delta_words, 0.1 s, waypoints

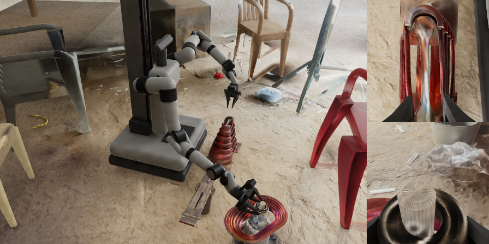R 332 1101 947, 79 30 -53, -55 0 -83, 63. L 276 1000 1626, -21 76 -62, -95 0 32, 24. Base. Camera 1372, 0 56 83, 100 0 0

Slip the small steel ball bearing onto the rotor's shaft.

R down 3 tipaway 0 close 41 L right 0 tipaway 0 open 1 B500500500
